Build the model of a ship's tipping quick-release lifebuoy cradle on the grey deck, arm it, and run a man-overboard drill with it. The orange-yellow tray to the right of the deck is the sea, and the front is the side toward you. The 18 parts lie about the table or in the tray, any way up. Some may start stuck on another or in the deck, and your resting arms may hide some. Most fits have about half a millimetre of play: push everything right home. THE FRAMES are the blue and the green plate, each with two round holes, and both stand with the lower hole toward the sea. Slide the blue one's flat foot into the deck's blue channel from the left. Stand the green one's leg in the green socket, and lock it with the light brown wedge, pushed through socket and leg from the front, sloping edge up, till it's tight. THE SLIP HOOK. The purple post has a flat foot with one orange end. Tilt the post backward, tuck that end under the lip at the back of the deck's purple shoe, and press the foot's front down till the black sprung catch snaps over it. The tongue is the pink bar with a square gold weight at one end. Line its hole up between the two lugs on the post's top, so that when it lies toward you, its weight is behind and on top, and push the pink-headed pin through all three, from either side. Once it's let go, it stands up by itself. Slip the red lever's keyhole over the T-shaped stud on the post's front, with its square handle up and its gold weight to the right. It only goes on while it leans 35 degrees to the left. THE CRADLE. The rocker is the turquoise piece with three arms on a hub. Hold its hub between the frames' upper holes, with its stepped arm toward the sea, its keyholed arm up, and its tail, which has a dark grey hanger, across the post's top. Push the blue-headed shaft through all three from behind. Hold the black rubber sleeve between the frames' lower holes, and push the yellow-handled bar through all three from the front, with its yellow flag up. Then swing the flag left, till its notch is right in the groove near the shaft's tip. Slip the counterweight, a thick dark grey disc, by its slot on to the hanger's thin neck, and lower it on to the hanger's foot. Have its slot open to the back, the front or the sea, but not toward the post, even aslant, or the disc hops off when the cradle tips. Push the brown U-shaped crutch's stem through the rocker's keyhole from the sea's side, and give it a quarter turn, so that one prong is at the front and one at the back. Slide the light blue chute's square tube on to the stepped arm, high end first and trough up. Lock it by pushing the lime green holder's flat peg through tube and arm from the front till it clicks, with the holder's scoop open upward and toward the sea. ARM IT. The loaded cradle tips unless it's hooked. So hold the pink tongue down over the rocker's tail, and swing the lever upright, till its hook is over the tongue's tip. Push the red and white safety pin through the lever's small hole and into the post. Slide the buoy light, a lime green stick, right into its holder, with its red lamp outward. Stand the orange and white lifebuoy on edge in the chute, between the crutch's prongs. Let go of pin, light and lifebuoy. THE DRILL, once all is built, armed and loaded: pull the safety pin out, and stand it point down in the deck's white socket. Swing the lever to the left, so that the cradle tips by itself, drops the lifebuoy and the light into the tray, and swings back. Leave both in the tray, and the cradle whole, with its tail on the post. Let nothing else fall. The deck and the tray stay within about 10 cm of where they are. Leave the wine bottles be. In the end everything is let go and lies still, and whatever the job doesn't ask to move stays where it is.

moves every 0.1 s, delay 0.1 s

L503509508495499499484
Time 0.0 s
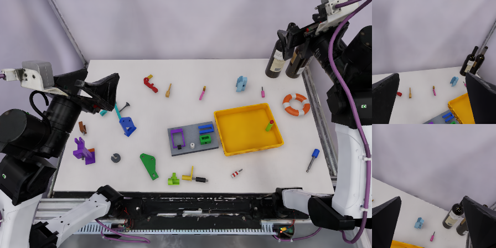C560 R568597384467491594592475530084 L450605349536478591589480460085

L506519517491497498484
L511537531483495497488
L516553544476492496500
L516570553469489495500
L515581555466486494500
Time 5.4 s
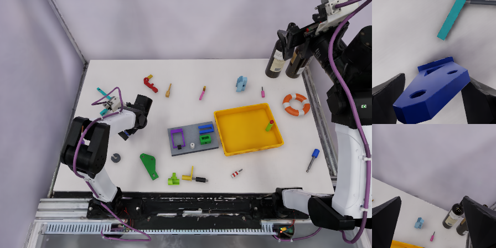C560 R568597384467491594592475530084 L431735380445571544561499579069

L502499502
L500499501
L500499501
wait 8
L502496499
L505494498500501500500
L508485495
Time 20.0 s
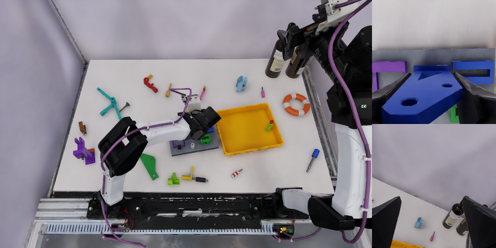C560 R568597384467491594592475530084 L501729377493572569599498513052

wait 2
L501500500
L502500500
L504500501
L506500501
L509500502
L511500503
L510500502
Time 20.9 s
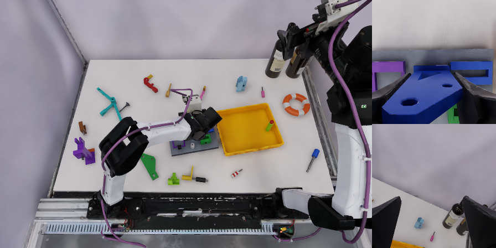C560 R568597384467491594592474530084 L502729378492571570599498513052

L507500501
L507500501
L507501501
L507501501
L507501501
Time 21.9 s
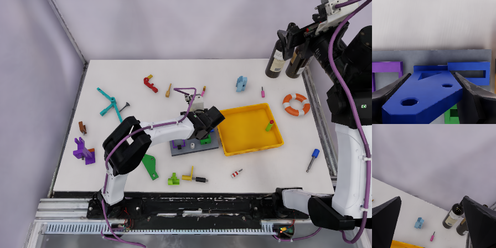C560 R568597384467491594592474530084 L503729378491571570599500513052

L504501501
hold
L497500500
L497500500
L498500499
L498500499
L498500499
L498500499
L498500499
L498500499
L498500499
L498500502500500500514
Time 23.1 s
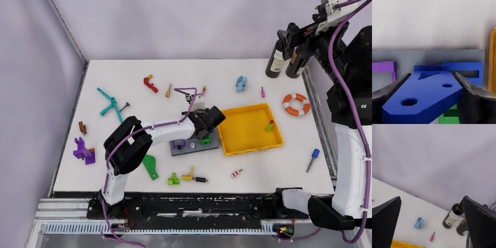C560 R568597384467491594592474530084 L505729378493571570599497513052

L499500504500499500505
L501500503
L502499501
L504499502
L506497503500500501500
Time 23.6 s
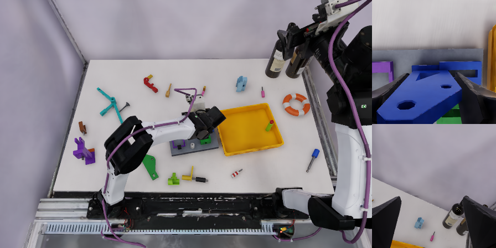C560 R568597384467491594592474530084 L505731378494572569599497513057

L510494504
L513492505
L516492506
L519492506
L523492507502499498500
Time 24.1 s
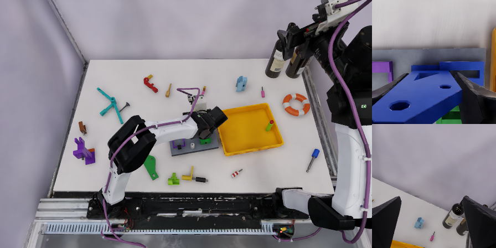C560 R568597384467491594592474530084 L506731378490573568599501513057

L526492508503500496500
L529492508503500494500
L531493509503500492500
L534493509502500491500
L536493509502501491500
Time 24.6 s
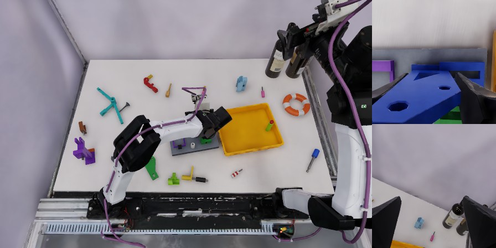C560 R568597384467491594592474530084 L507731379486572568599506514057

L535494508502501491500
L534494506502502491500
L531494504502502491500
L529494503502502491500
L528494503502502491500
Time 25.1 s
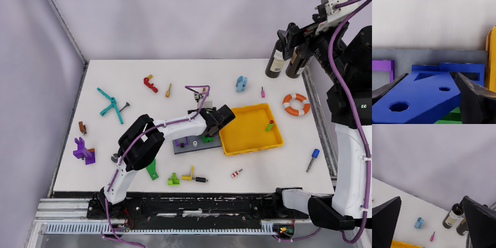C560 R568597384467491594592474530084 L509730380485572568599506515057

L528494503502502491500
L529494503502502491500
L528494503502502491500
L528494503502502491500
L528494503502502490500
L528494503502502491500
L528494503502502491500
L528494503502502491500
L528494503502503491500
L528494503502503491500
L528494503502503491500
L528494503502503491500
L500500500500500500500
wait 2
L502500499
L498502500500502493500
L494502502501504487500
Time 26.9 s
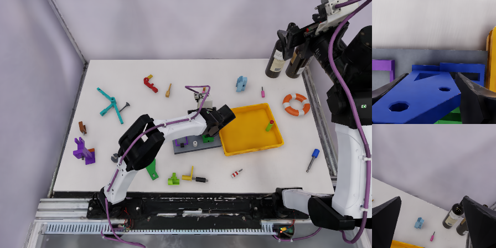C560 R568597384467491594592474530084 L509731380485571569599506516057

L496503501501504489500
L501499503500503494500
L503498503
L502498503
L504499502
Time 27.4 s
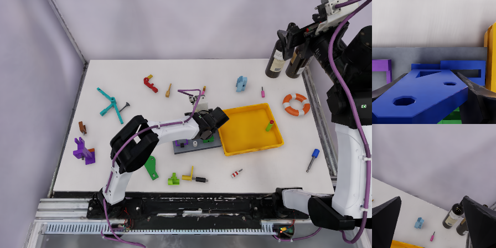C560 R568597384467491594592474530084 L509732379494572570599496513057

L506499502
L507499503
L508499504
L510499505
L512499505
L515500506
L517500506
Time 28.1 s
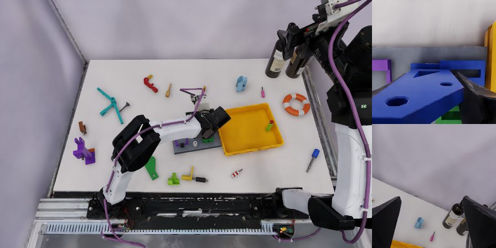C560 R568597384467491594592474530084 L509732379491572569599500513057

L519500507501501497500
L521500507501501496500
L522500508501501495500
L523501508501501494500
L522501507501501494500
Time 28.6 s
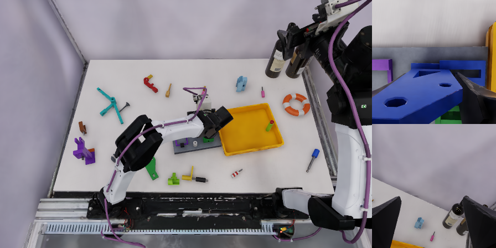C560 R568597384467491594592474530084 L509732380488572569599503513057

L522501507501501493500
L522501507501501493500
L522501507501501493500
L522501507501501493500
L522501506501501493500
L522501506501501493500
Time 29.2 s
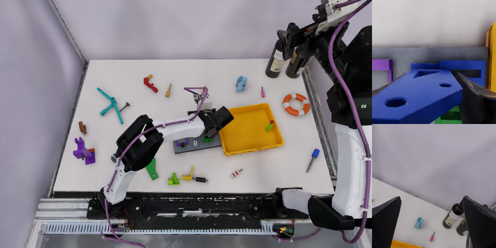C560 R568597384467491594592474530084 L509732380488571569599504513057

L521501506501501492500
L521501506501501492500
L521501506501501492500
L521502506501501492500
L521502506501501492500
L521502506501501492500
L521501506501501492500
L521501506501501492500
L500500500500500500500
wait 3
L500501501
L498500502500500498500
L496500504500500496500
L494500505500500494500
L494500504499500494500
L492498503499500496500
L491498503
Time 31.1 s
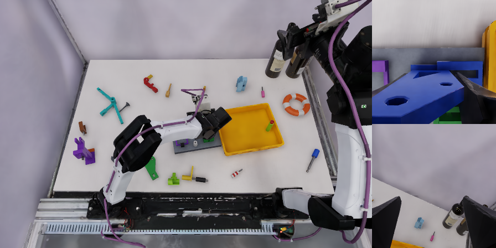C560 R568597384467491594592474530084 L510733380493571570599497512057

L491498503
L491498503
L491498504
L491498504
L491498503
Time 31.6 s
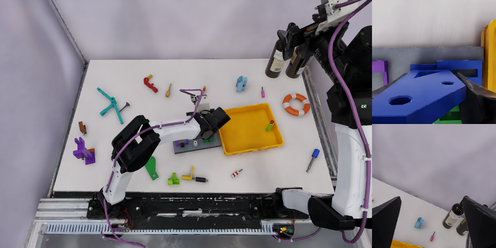C560 R568597384467491594592474530084 L510733380495571570599496511057

L492498504
L492498504
L492499504
L493500503500498503500
L494501502500498503500
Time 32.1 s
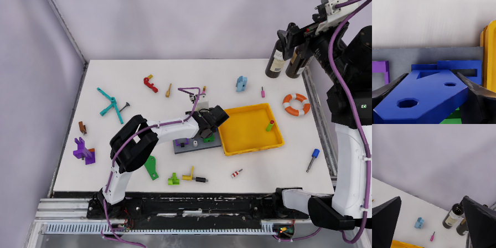C560 R568597384467491594592474530084 L509732380496572569599495512056

L495501502
L495501502
L495501502
L495501502
L495501502
L496501502
L496501502
L496501502
L496501502
L496501502
L496501502
L496501502
L499501501500500501509
L501501500500500499509
L501501501503499501507
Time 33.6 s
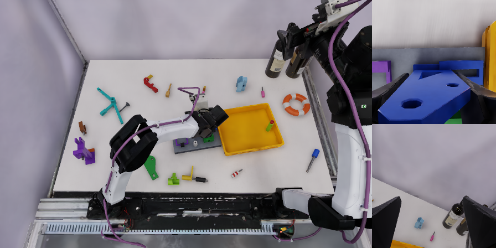C560 R568597384467491594592474530084 L509732380495572569599495512064

L501502502506499504500
L501502502506499504500
L502502502506499504500
L503503501505499503500
L504503500505499503500
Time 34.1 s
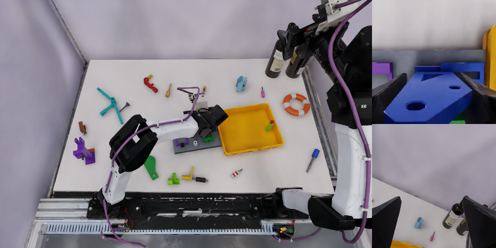C560 R568597384467491594592474530084 L508731381494571570599495513064

L504503500505500503500
L504503499504500503500
L505503499503500502500
L506504498
L506504497
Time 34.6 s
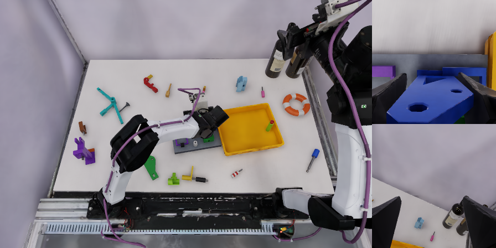C560 R568597384467491594592474530084 L508731382491568573599498514064

L506503496
L505502496
L504501497
L504501497
L503501498
L503500498
L503500498
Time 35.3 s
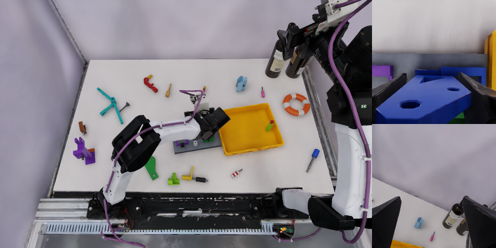C560 R568597384467491594592474530084 L508732382491567573599498514064

L503500498
L502500498
hold
hold
hold
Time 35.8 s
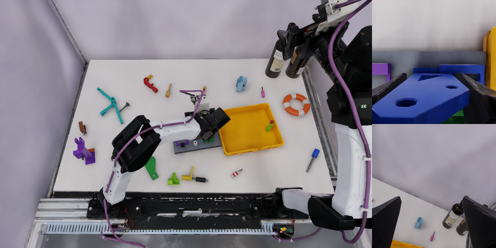C560 R568597384467491594592474530084 L509732381492569572599498513064

hold
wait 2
L502499501
L505500501
L508500502
L510500503
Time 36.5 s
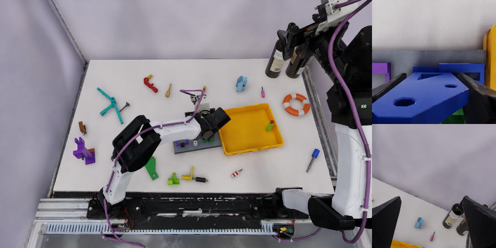C560 R568597384467491594592474530084 L510732381492569572599498513065

L511500503
L510501502
L511501502
L512501502502500498495
L512501502502501497495
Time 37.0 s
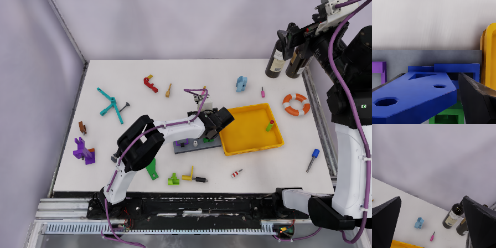C560 R568597384467491594592474530084 L511732381489569571599501514065

L512501503502501496500
L513501503502501496500
L513501503502501496500
L513501503502501496500
L513501503502501495500
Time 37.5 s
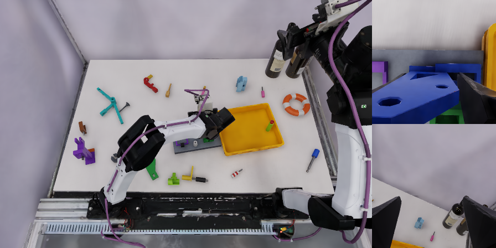C560 R568597384467491594592474530084 L511732381488569572599502515062

L513501503502501495500
L513501503502502495500
L513501503502501495500
L513501503502501495500
L513501503502501495500
L513501503502501495500
L513501503502501495500
L513501503502502495500
L513501503502502495500
L507498502503502488500
L501495501504501480500
L504497499504502482500
L510495496502502488500
L511496499501502494500
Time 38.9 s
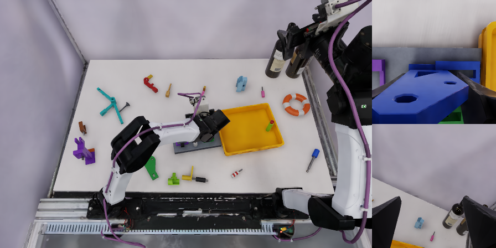C560 R568597384467491594592474530084 L511733380496568573599490514061

L510496501501501496500
L507496506501500496500
L506496510502500496500
L506496509502500497500
L507495507502501497500
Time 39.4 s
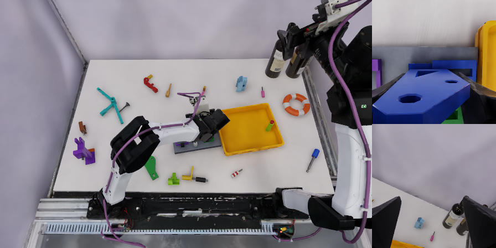C560 R568597384467491594592474530084 L512733380497569573599490513061

L509495504502501497500
L509496500502501497500
L509496500502500497500
L508497501502500497500
L507497503502500497500
L506496505502500497500
L506497505502500497500
L506496505502500497500
L506497505502500497500
L506497504502500497500
L507497504502500497500
L507496504502500497500
L506497504502500497500
L506497504502500497500
L505497504502500498500
L506497504502500498500
L505497504502500498500
L505497504502500497500
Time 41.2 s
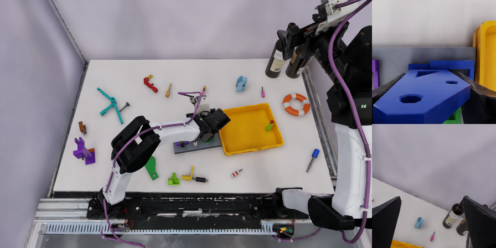C560 R568597384467491594592474530084 L512733380498569572599490513061

L505497504502499497500
L505497504502499497500
L505497503502500497500
L505497504502500497500
L505497504502499497500
L505497504502500497500
L509497500
L512498497502500498500
L513497500
L512497502
L503499501
L495500500498499504500
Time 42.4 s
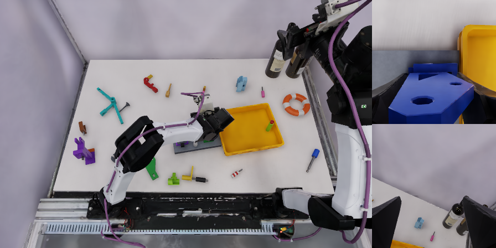C560 R568597384467491594592474530084 L518733382501566575598484512061

L496500497498500504500
L498500495498500504500
L499499494499500503500
L498499495499500503500
L498499495
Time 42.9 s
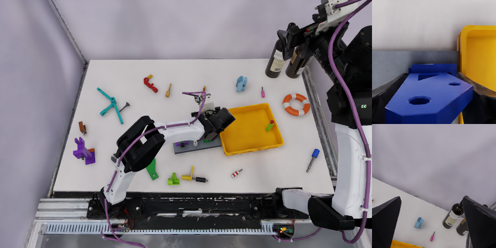C560 R568597384467491594592474530084 L518733382500567574598486513061

L498499495
L498499495
L498499495
L498499495
L498499495
L498499495
